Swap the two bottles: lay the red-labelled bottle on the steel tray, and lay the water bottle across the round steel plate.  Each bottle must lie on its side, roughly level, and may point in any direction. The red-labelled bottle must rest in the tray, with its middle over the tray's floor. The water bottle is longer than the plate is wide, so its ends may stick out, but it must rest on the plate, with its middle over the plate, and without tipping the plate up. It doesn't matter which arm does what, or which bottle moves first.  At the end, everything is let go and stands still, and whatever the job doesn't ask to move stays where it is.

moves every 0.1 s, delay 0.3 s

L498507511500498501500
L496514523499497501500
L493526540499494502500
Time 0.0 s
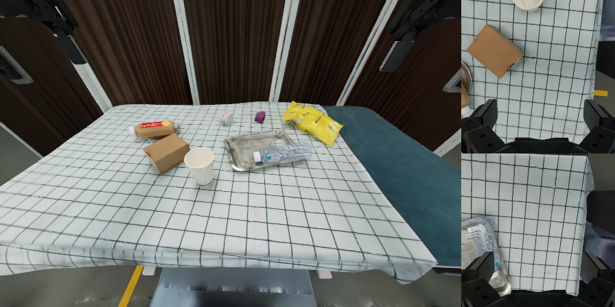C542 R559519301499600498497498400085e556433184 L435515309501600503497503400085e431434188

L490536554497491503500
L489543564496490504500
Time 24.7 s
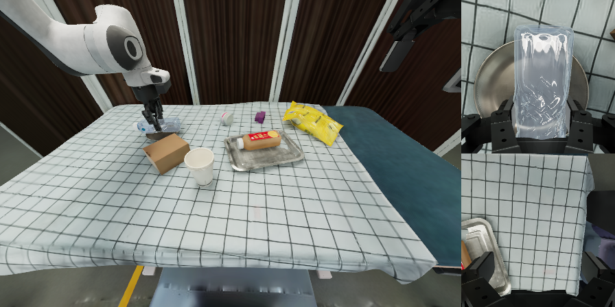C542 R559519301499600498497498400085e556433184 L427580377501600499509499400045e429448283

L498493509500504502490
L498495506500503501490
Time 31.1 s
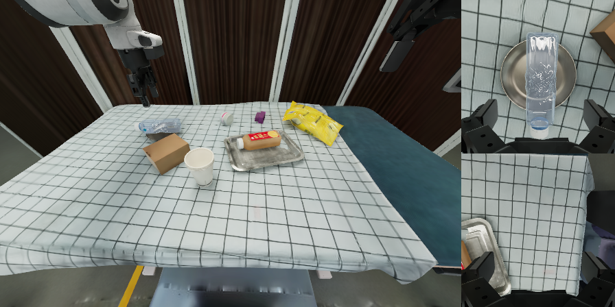C542 R559519301499600498497498400085e556433184 L426556380500600498505498400085e429441274

hold
hold
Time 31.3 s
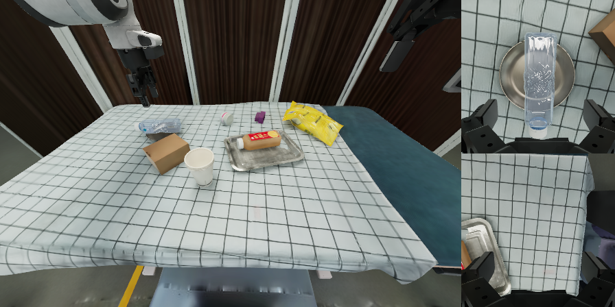C542 R559519301499600498497498400085e556433184 L426556379500600498505498400085e429440273

hold
hold
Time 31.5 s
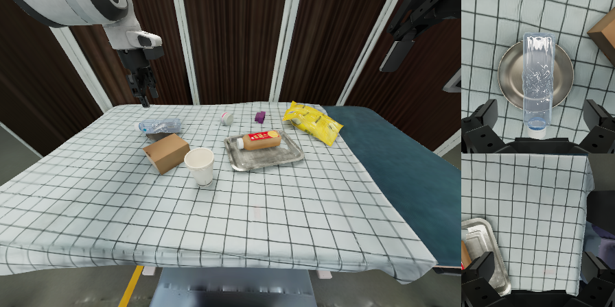C542 R559519301499600498497498400085e556433184 L426556379500600498505498400085e429440273

hold
hold
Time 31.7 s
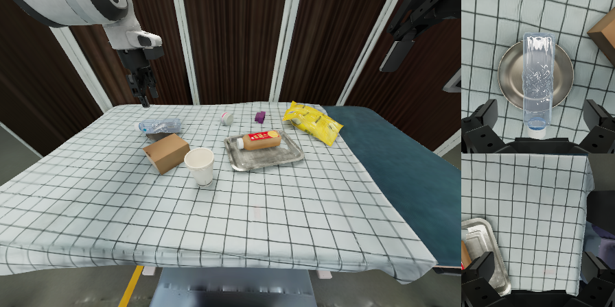C542 R559519301499600498497498400085e556433184 L426556379500600498505498400085e429440273

hold
hold
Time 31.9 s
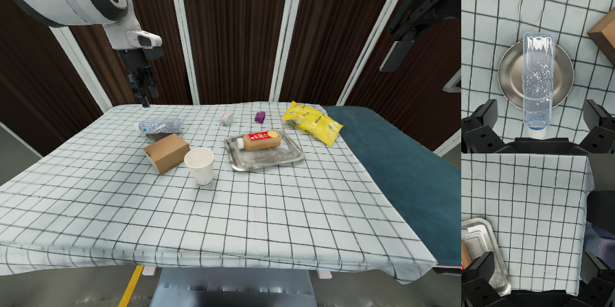C542 R559519301499600498497498400085e556433184 L426556379500600498505498400085e429440273

hold
hold
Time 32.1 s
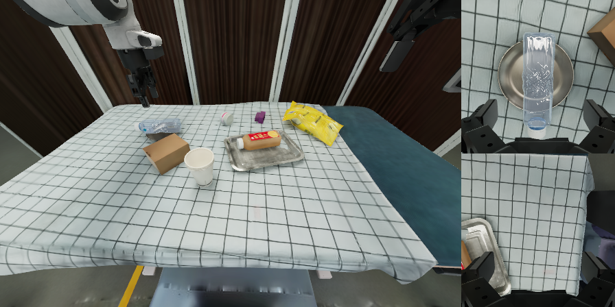C542 R559519301499600498497498400085e556433184 L426556379500600498505498400085e429440273

hold
hold
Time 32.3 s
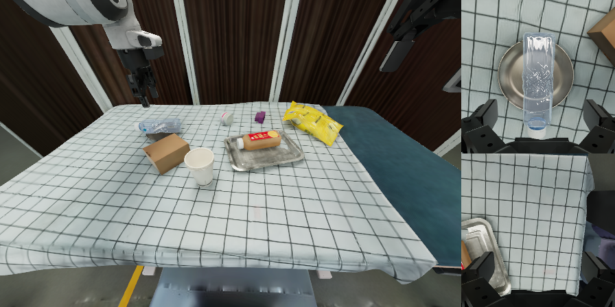C542 R559519301499600498497498400085e556433184 L426556379500600498505498400085e429440273

hold
hold
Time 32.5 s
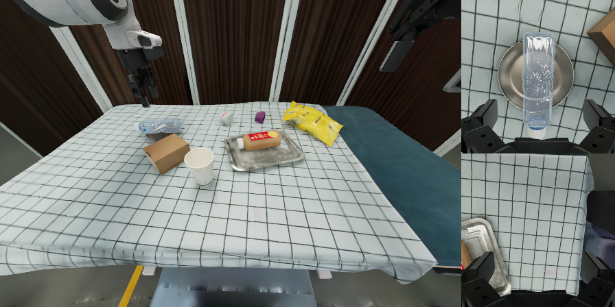C542 R559519301499600498497498400085e556433184 L426556379500600498505498400085e429440273

done
